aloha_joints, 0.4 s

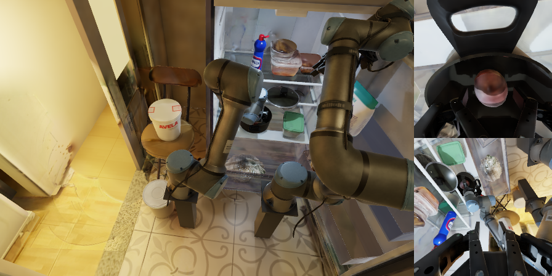R joints -99 -63 -91 -106 120 99, 298 -271 859, 21 47 -86, -95 29 -7, 36. L joints -113 -127 -111 -11 96 -196, 560 -119 317, 36 -4 -93, 12 99 0, 82. Camera -538 38 1384, 64 9 -77, 14 -99 0
[-1.974, -2.215, -1.939, -0.198, 1.670, -3.414, 0.93, -1.721, -1.107, -1.597, -1.845, 2.094, 1.731, 0.41]

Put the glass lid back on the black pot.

[-2.012, -2.128, -1.990, -0.187, 1.734, -3.268, 0.93, -1.721, -1.107, -1.597, -1.845, 2.094, 1.731, 0.41]
